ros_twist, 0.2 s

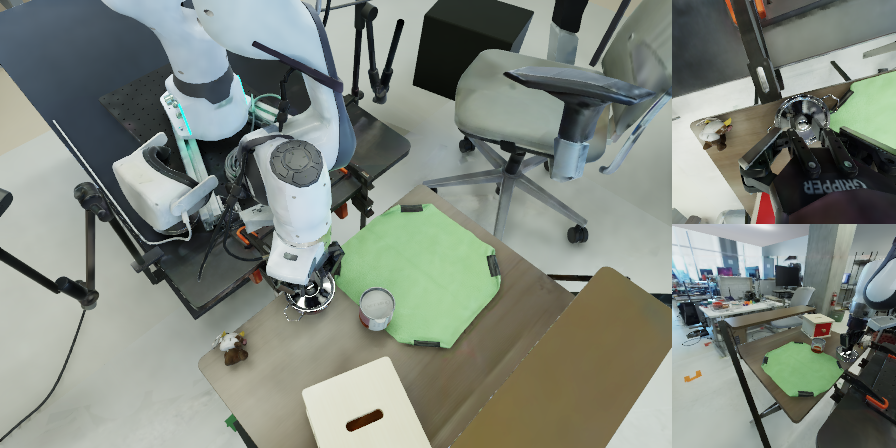R 435 -83 45, 1 0 -100, 20 98 0, 35. Camera 760 -299 810, -43 37 -82, 65 76 0

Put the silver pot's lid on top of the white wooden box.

twist: {linear: {x: 0.003, y: -0.001, z: 0.022}, angular: {x: 0.00, y: 0.00, z: 0.00}}
gripper: {position: 0.032}
